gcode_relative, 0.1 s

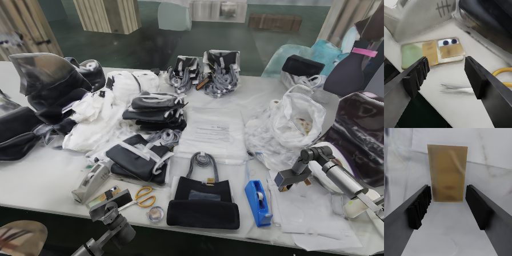R 589 -526 12, 0 0 -100, 25 -97 0, 45. L 495 395 86, 58 38 -72, 54 -84 0, 48. Base. Camera 60 -2 966, 73 0 -68, 0 -100 0

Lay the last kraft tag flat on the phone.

T1 G91 G1 X0.0 Y0.0 Z0.0 A0.0 B0.0 C0.0 S42.5
T2 G91 G1 X0.0 Y0.0 Z0.0 A0.0 B0.0 C0.0 S46.7
